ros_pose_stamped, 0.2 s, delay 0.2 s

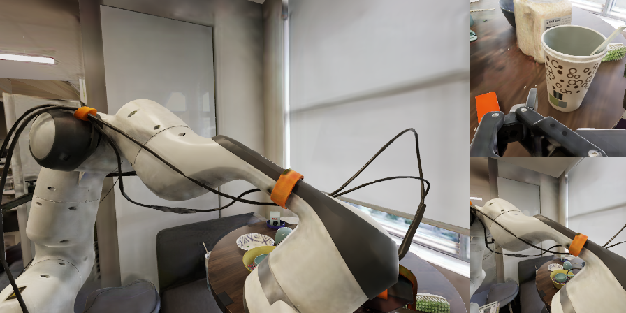R 563 -315 102, 81 45 -37, 50 -87 4, 89. Camera 165 -553 434, 44 90 -7, 90 -44 -3
pose: {position: {x: 0.5629, y: -0.3148, z: 0.1022}, orientation: {x: -0.796, y: -0.225, z: -0.547, w: 0.128}}
gripper: {position: 0.0886}

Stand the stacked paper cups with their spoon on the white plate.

pose: {position: {x: 0.5637, y: -0.3189, z: 0.0962}, orientation: {x: -0.801, y: -0.212, z: -0.541, w: 0.146}}
gripper: {position: 0.0885}
